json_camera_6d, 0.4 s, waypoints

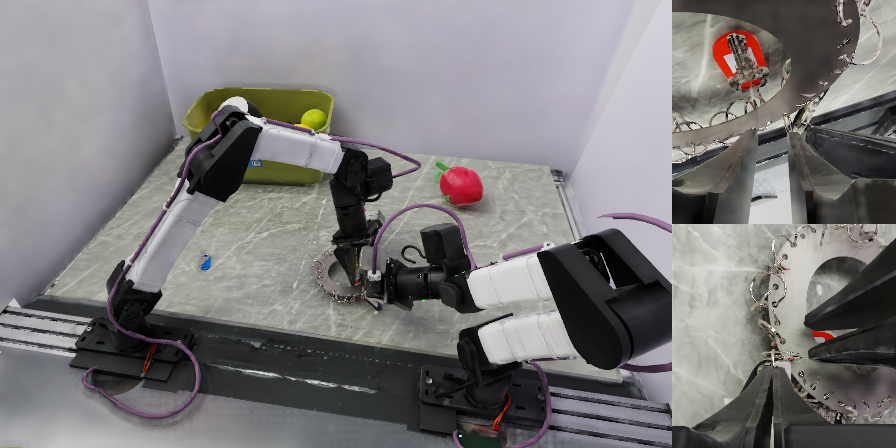R 65 132 885, -83 14 54, 10 -92 38, 1. L 44 105 923, 22 94 28, 92 -10 -38, 18. Camera 705, 0 -78 -62
{"right": {"position": [0.065, 0.132, 0.885], "rotation": [-0.553, -0.370, -0.746, 0.096, -0.918, 0.385], "gripper": 0.001}, "left": {"position": [0.044, 0.105, 0.923], "rotation": [0.325, -0.337, 0.884, 0.920, -0.104, -0.378], "gripper": 0.018}}

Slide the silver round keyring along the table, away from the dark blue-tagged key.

{"right": {"position": [0.064, 0.133, 0.884], "rotation": [-0.547, -0.372, -0.750, 0.089, -0.917, 0.390], "gripper": 0.000}, "left": {"position": [0.046, 0.085, 0.910], "rotation": [0.335, -0.362, 0.870, 0.908, -0.123, -0.401], "gripper": 0.018}}
